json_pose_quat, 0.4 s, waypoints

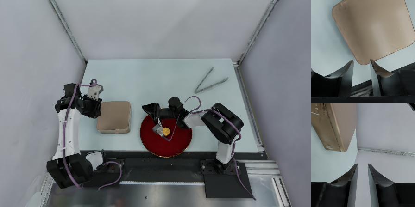R 277 93 142, 1 98 -17, -1 17 98, 18. L 238 338 179, 50 -20 -84, -39 -92 -1, 30. Camera -169 6 959, 51 3 -86, 2 -100 -2
{"right": {"position": [0.277, 0.093, 0.142], "rotation": [0.007, 0.002, 0.766, 0.643], "gripper": 0.018}, "left": {"position": [0.238, 0.338, 0.179], "rotation": [0.052, 0.941, -0.191, 0.275], "gripper": 0.030}}

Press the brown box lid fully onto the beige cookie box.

{"right": {"position": [0.278, 0.093, 0.144], "rotation": [0.008, 0.001, 0.764, 0.645]}, "left": {"position": [0.226, 0.336, 0.206], "rotation": [0.088, 0.913, -0.246, 0.313]}}
